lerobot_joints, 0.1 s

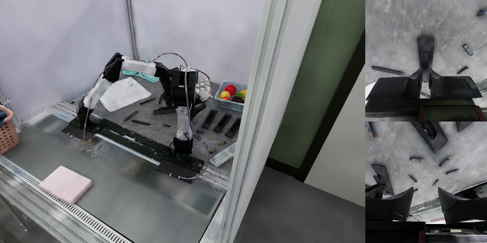R joints 19 86 62 -61 8 60, 241 -220 91, 13 -11 -99, -67 -74 -1, 69. L joints -48 133 113 -52 2 7, 334 -56 41, 19 -25 -95, -81 -59 -1, 17. Camera -712 -644 902, 70 33 -64, 43 -90 0
{"right_j1.pos": 19.0, "right_j2.pos": 85.9, "right_j3.pos": 62.2, "right_j4.pos": -60.9, "right_j5.pos": 8.0, "right_j6.pos": 60.2, "right_grip.pos": 78, "left_j1.pos": -47.8, "left_j2.pos": 133.4, "left_j3.pos": 113.2, "left_j4.pos": -52.2, "left_j5.pos": 1.5, "left_j6.pos": 6.6, "left_grip.pos": 19}

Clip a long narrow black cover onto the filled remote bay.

{"right_j1.pos": 19.0, "right_j2.pos": 85.9, "right_j3.pos": 62.2, "right_j4.pos": -60.9, "right_j5.pos": 8.0, "right_j6.pos": 60.2, "right_grip.pos": 79, "left_j1.pos": -47.9, "left_j2.pos": 133.0, "left_j3.pos": 112.7, "left_j4.pos": -52.3, "left_j5.pos": 1.4, "left_j6.pos": 6.3, "left_grip.pos": 0}
